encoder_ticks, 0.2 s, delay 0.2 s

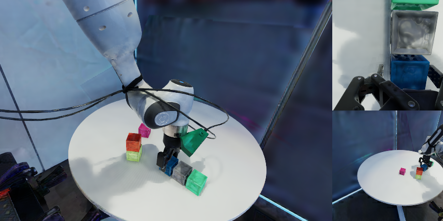R joints -18 42 -2 -111 3 153 -112, 569 -201 29, -1 0 -100, -100 -1 1, 80. Camera 189 -421 509, 73 50 -47, 60 -79 9
1848,2527,2029,781,2082,3791,778,80

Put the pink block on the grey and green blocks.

1856,2439,2025,752,2076,3733,784,88
